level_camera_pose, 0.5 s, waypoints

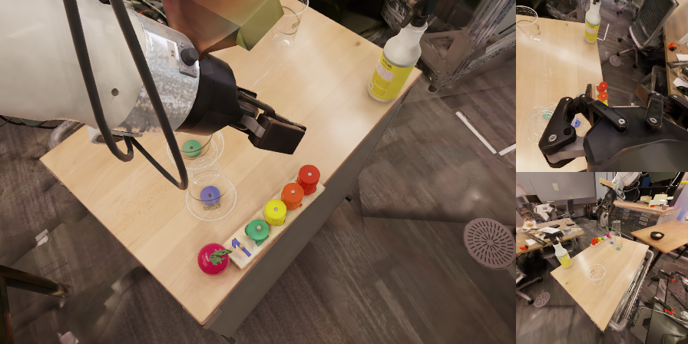R 25 348 254, 59 73 35, 66 -20 -72, 83. Camera 601, 1 89 45, 100 -1 0
R506587314559573535566480428083

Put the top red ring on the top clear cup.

R522619316521596521570500429062
